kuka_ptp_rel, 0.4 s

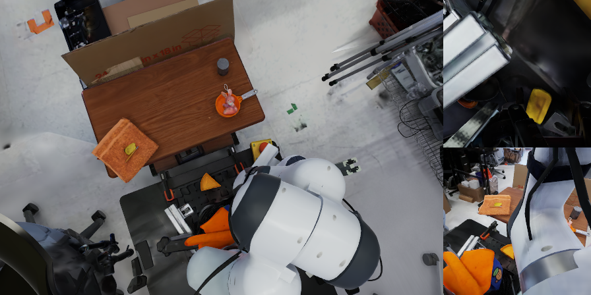R joints -43 15 -6 -169 -2 182 97, 197 -228 -10, -3 1 -100, 58 -81 -3, 42. Camera 186 -17 1154, 16 -6 -99, -33 -94 0

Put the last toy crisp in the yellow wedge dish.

PTP_REL {A1 0.14, A2 0.09, A3 0.04, A4 -0.01, A5 0.11, A6 0.12, A7 0.10}
GRIP(0.0)
